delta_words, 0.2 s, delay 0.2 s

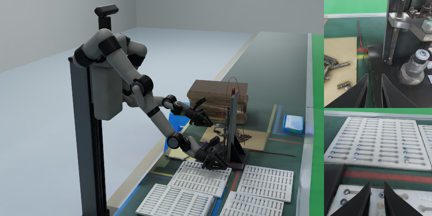R 274 814 1481, 89 39 -24, -26 0 -96, 17. L 244 742 1790, 82 35 -46, -49 0 -87, 17. Base. Camera 868, 0 34 94, 100 0 0

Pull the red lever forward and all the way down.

R up 8 near 1 tipright 1 L right 12 up 1 away 45 ccw 3 open 1 B500500500
